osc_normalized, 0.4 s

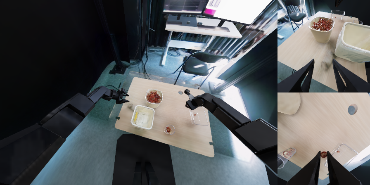R 464 -346 152, 15 7 -99, 45 -89 1, 17. L 532 128 151, 8 -82 -57, -99 -10 1, 50. Base. Camera 219 27 775, 51 1 -86, 0 -100 -2

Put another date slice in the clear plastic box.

[-0.112, -0.234, -0.114, 0.010, 0.001, -0.163, 0.67, 0.000, 0.000, 0.000, 0.000, 0.000, 0.000, -0.01, 0.000, 0.000, 0.000]
